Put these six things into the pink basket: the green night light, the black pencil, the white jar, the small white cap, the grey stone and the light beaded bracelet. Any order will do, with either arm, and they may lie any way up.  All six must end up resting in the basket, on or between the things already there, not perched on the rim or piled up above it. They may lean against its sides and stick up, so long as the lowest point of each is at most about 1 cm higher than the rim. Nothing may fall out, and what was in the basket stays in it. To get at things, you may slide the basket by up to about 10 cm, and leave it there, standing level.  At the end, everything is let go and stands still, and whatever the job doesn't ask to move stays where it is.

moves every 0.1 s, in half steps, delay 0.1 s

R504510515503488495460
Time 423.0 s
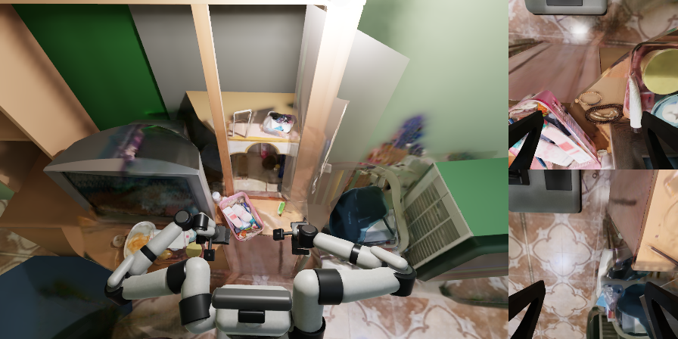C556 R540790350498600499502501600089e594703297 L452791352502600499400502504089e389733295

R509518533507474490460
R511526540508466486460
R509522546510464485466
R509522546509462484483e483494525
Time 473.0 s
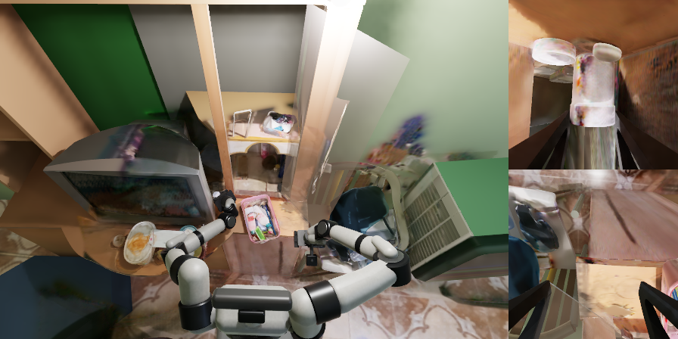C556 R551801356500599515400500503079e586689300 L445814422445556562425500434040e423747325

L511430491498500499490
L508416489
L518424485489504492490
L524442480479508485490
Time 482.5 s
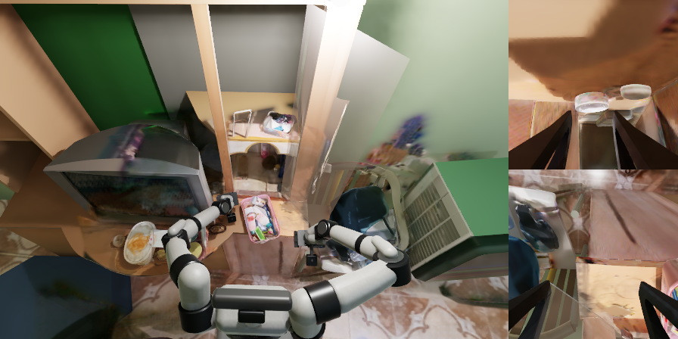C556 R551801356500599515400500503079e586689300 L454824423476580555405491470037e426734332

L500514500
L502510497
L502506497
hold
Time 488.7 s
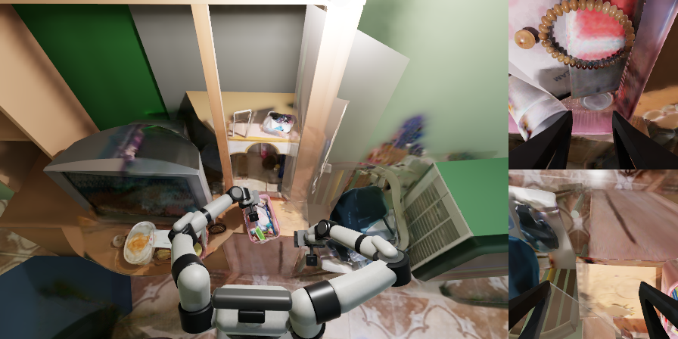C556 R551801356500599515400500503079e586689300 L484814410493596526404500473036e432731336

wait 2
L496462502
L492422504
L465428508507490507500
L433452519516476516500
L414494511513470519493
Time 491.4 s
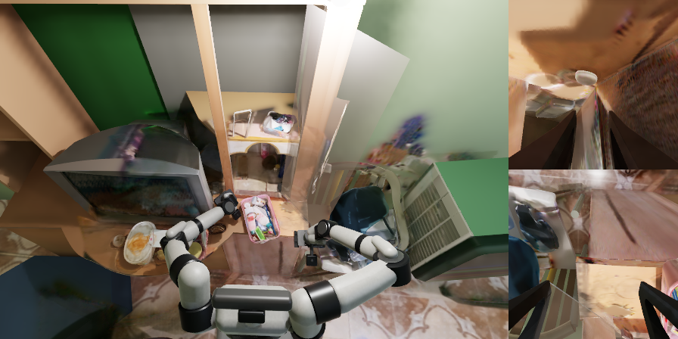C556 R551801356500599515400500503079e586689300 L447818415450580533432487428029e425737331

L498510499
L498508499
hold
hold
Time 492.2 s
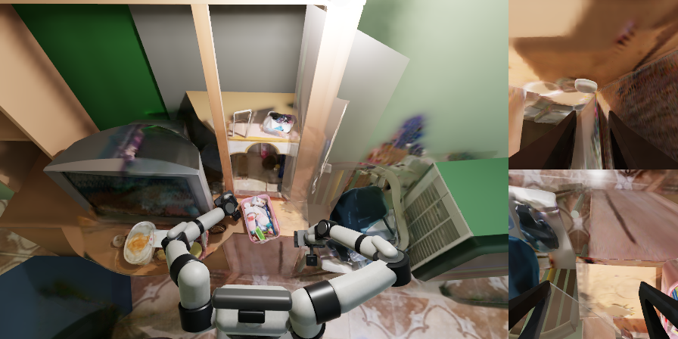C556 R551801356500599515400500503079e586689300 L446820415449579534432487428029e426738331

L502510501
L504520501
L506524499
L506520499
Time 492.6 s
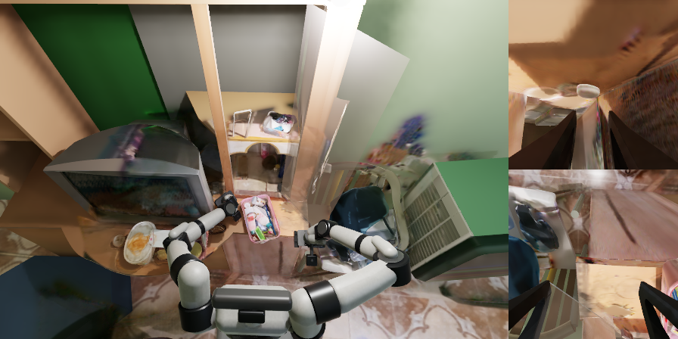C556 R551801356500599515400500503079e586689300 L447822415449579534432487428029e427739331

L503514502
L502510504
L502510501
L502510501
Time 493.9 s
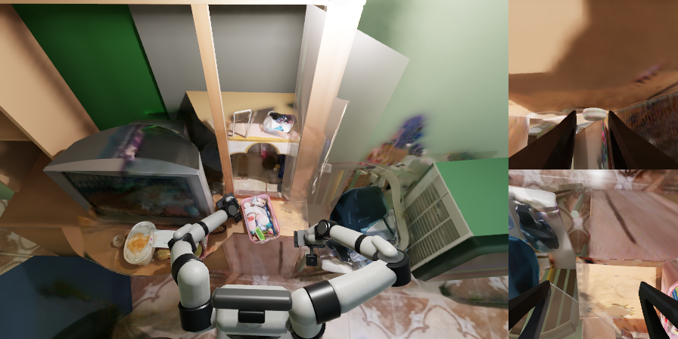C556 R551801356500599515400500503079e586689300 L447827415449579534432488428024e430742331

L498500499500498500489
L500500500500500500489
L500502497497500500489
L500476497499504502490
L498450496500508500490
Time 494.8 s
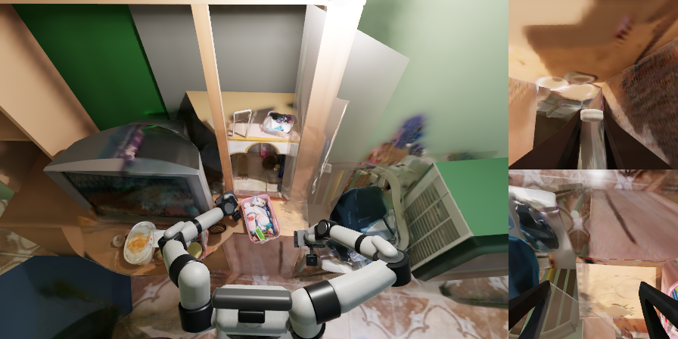C556 R551801356500599515400500503079e586689300 L449816415454580538426488434019e423735330

L510436492499508502490
L515442489
L514464490
L506486495
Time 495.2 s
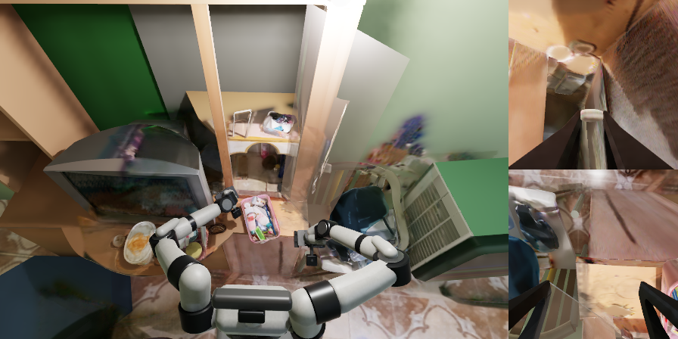C556 R551801356500599515400500503079e586689300 L451804414455580540423488438019e418728329

L498500496
L497502493
L501500496
L501500496
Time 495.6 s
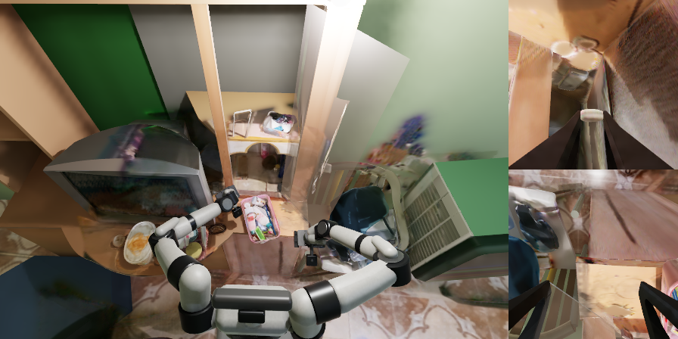C556 R551801356500599515400500503079e586689300 L452803414455580541422488438019e418727329

hold
hold
hold
hold
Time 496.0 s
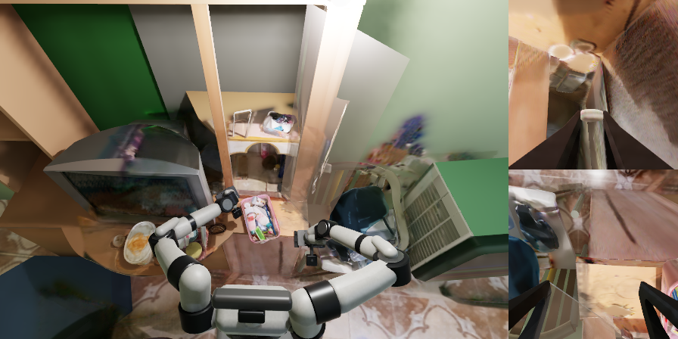C556 R551801356500599515400500503079e586689300 L452803413455580540423487438019e418727330

hold
L532498500495508494490
L560498501489516488490
L545494505494512491490
L552492510495514487490
L561498504488520482490
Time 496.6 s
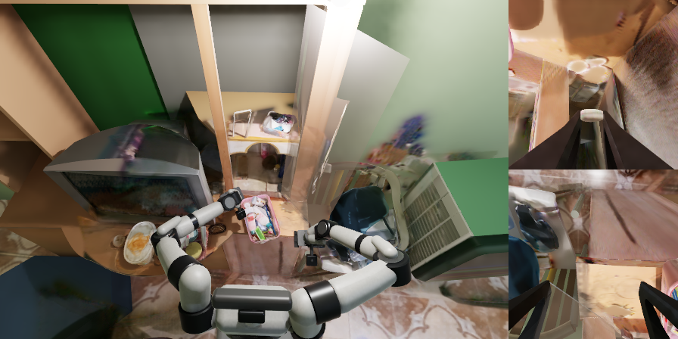C556 R551801356500599515400500503079e586689300 L460804411462585538417488445019e420727331

L572500502485524480490
L582496501485526480490
L554494503492516487490
L552494502492514487490
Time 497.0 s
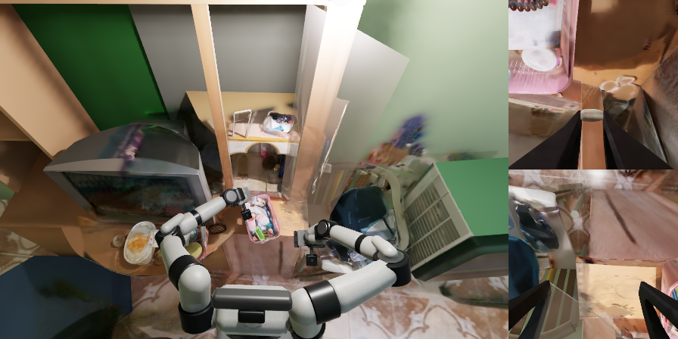C556 R551801356500599515400500503079e586689300 L472805410477592532409492460019e423727333

L560498501487518484490
L547496503492512487490
L540508502496510488490
L530524499495510489490
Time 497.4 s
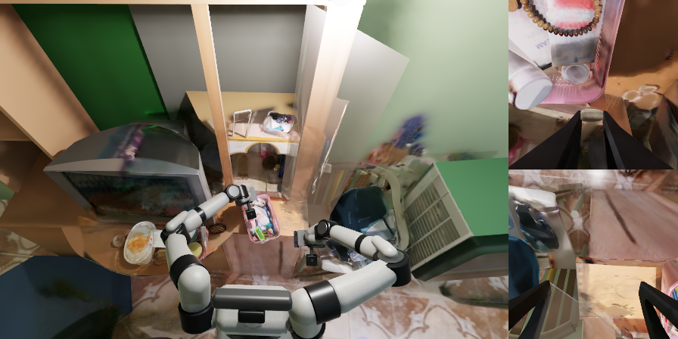C556 R551801356500599515400500503079e586689300 L480805410487595528405496468019e427728335

L524526500496508492490
L517516500498504496490
L510516502
L504514505
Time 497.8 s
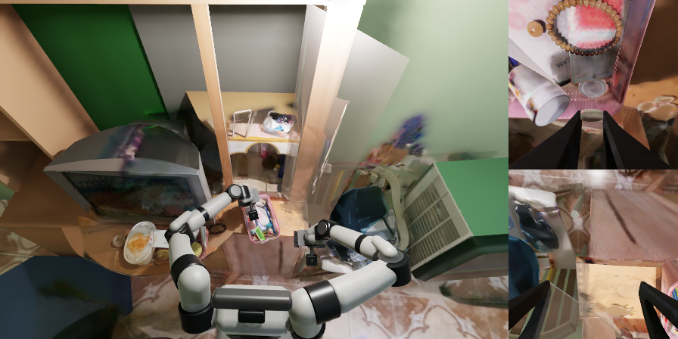C556 R551801356500599515400500503079e586689300 L484809409492596526404499473019e430730336

L502518504
L503514502
L503512502
L505510503
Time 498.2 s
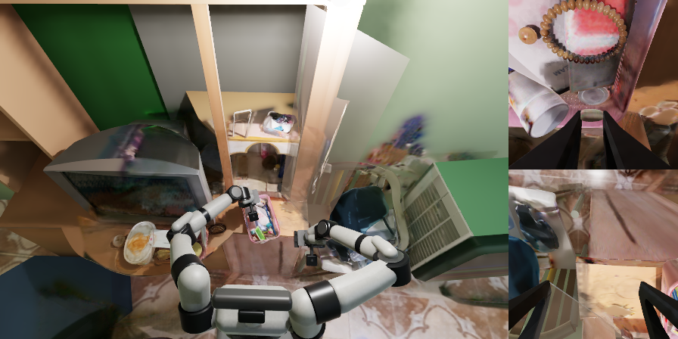C556 R551801356500599515400500503079e586689300 L484812410492596526404499473019e431731336

L502510504
L503510502
L502508504
L503506502501500498514
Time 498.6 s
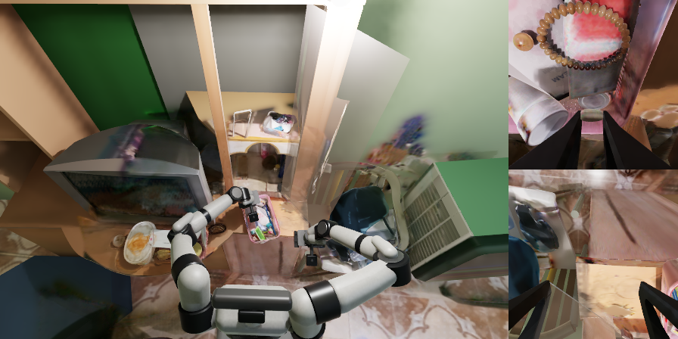C556 R551801356500599515400500503079e586689300 L484814410492596526404499473019e432732336

L502502504501500498507
L502500504501500498505
L502500504
L502500504
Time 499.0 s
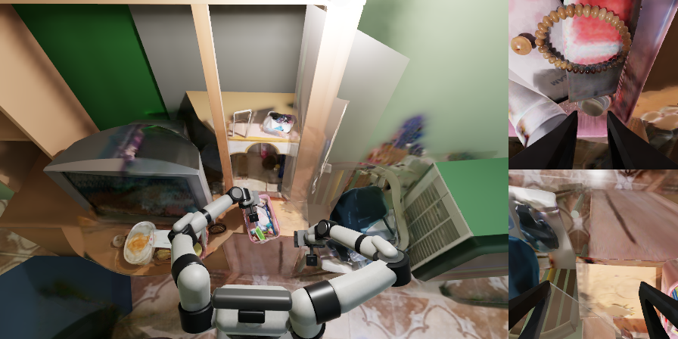C556 R551801356500599515400500503079e586689300 L484814410492596526404499473026e432732336

L502500504
hold
hold
hold
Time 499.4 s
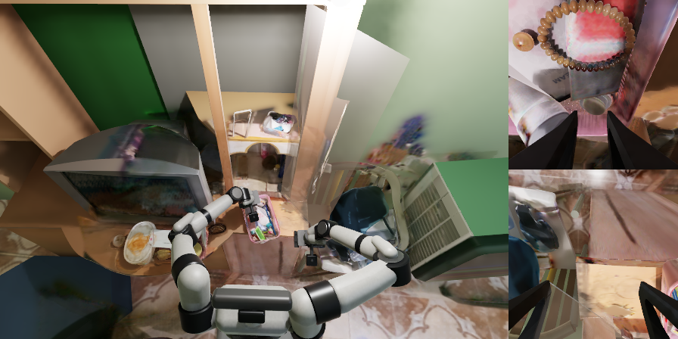C556 R551801356500599515400500503079e586689300 L484814410492596526404500473026e432732336

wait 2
L499468502
L493438503
L490420486498502499500
L477414481
L465440459499504502500
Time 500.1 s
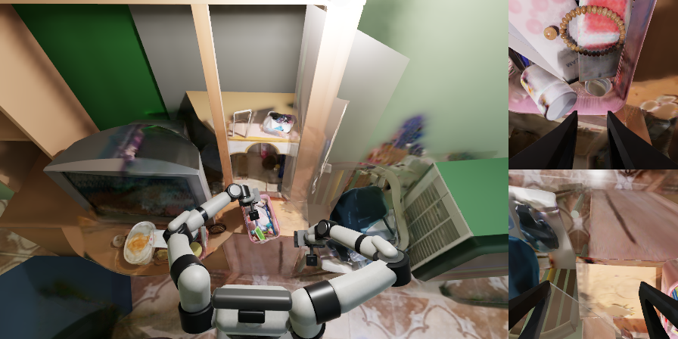C556 R551801356500599515400500503079e586689300 L485804408495597525403501474026e427728335

L460466442496506502500
L462482446493504503500
L464484450493502503540
L468482451496504502540
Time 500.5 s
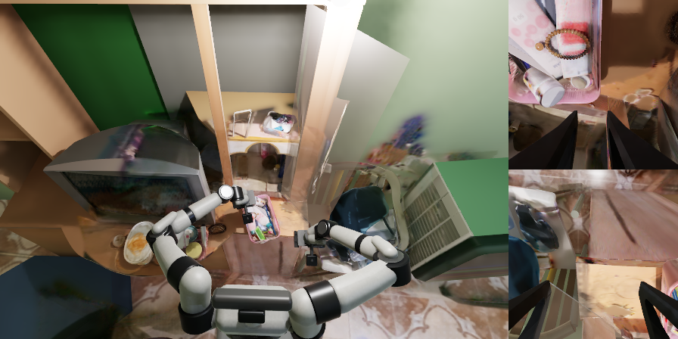C556 R551801356500599515400500503079e586689300 L480796399497597524402502479033e417721330

L473480454496504502539e462484474
L476484468496500502520e473490479
L481488475497500500508
L487494474
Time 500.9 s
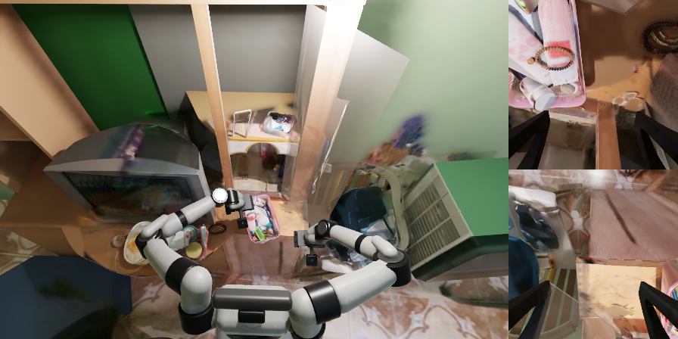C556 R551801356500599515400500503079e586689300 L476792392496597523402501482078e411718326

L489494478497502500500
L492496477
L492498480
L495498482
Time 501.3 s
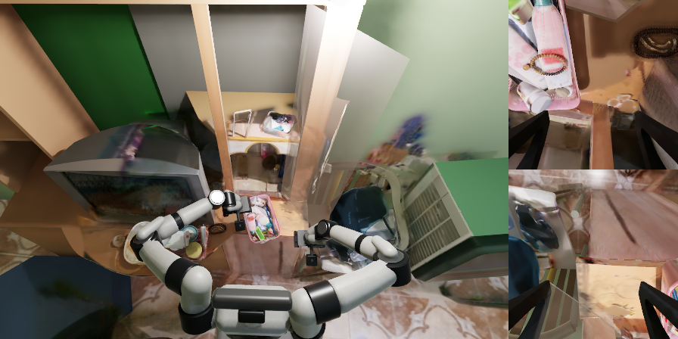C556 R551801356500599515400500503079e586689300 L474791389497598522402500482078e408716324

L497498483
L496498485496502499500
L496498485
L495496489
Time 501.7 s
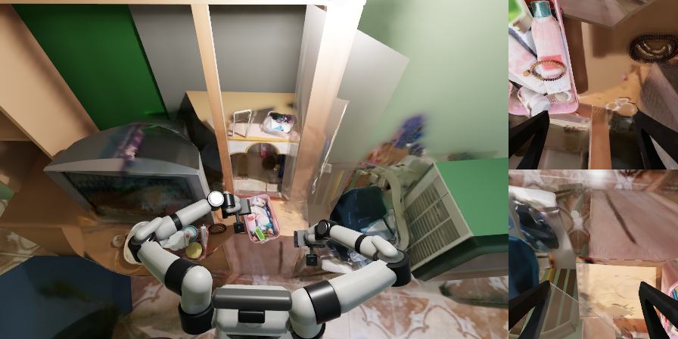C556 R551801356500599515400500503079e586689300 L473790386497598521401501483078e407716323

L499498492
L503498492
L503500492
L503500492
L501500491
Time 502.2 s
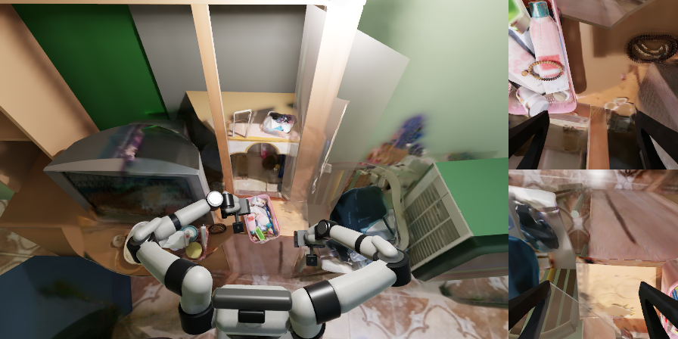C556 R551801356500599515400500503079e586689300 L472790386497598520401500483078e407715322

L501500496
hold
hold
hold
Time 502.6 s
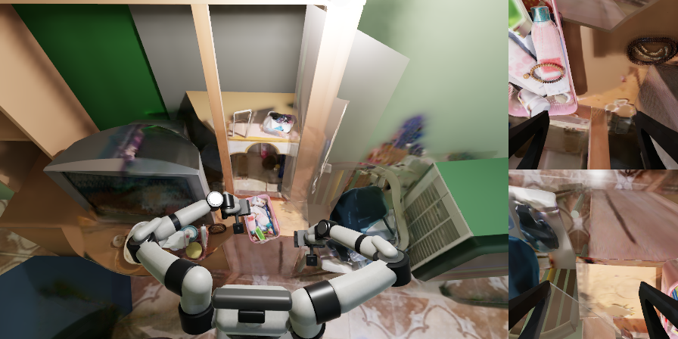C556 R551801356500599515400500503079e586689300 L473790385497598520401500483078e407715322

hold
hold
hold
hold
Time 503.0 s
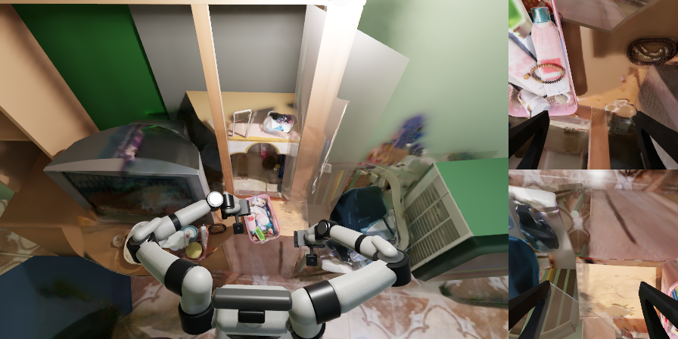C556 R551801356500599515400500503079e586689300 L473790385497598520401500484078e407715322

hold
hold
hold
hold
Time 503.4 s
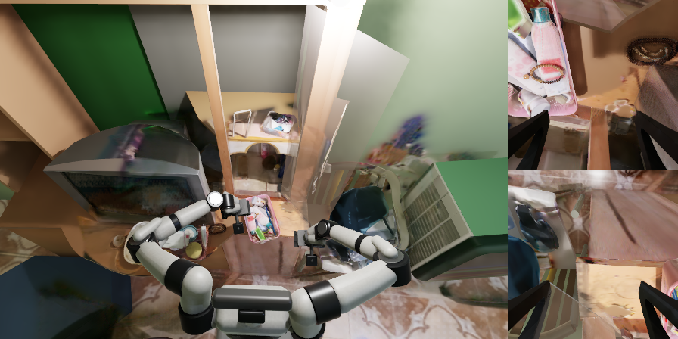C556 R551801356500599515400500503079e586689300 L473790385497598520401500484078e407715322

hold
hold
hold
hold
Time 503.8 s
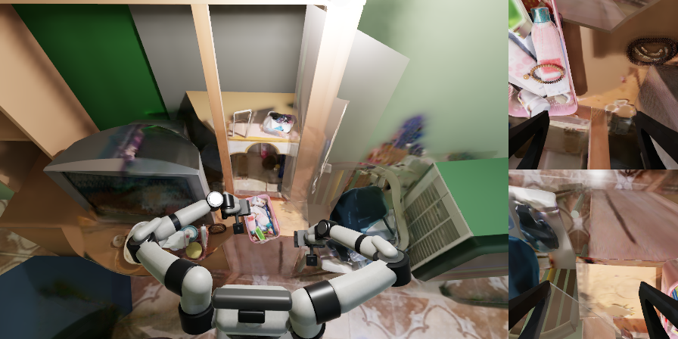C556 R551801356500599515400500503079e586689300 L473790385497598520401500484078e407715322

done
